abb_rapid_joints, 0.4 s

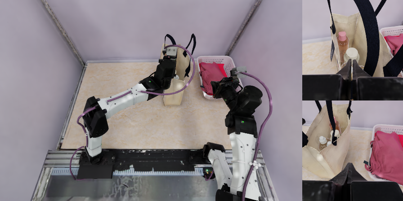R joints -13 39 45 -12 -25 2, 289 -298 325, 97 21 -10, 20 -98 -10, 0. L joints -54 114 103 3 -41 -8, 424 -105 314, 96 -23 -13, -23 -97 5, 0. Camera -111 -22 854, 50 3 -86, 0 -100 -3
T_ROB_R: MoveAbsJ [-13.0,39.5,45.4,-11.7,-24.8,2.3], vmax, fine, tool0;
T_ROB_R: g_MoveTo 0.0;
T_ROB_L: MoveAbsJ [-54.4,114.0,102.5,2.7,-40.7,-8.3], vmax, fine, tool0;
T_ROB_L: g_MoveTo 0.0;

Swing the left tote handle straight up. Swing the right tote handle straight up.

T_ROB_L: MoveAbsJ [-56.1,91.1,76.4,6.9,-44.5,-8.9], vmax, fine, tool0;
